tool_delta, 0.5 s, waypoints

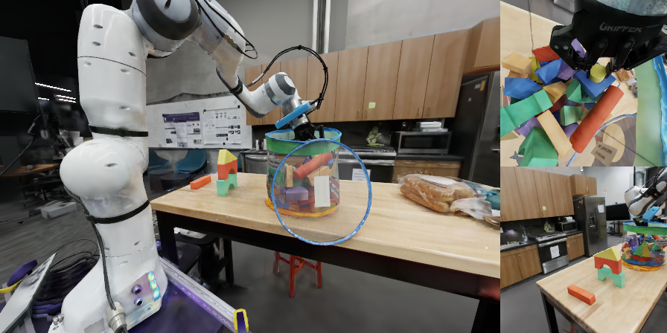R 249 107 697, 37 88 -30, 74 -47 -48, 38. Camera 308, -1 21 98, 100 4 0

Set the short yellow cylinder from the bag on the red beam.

R499498442500500500463
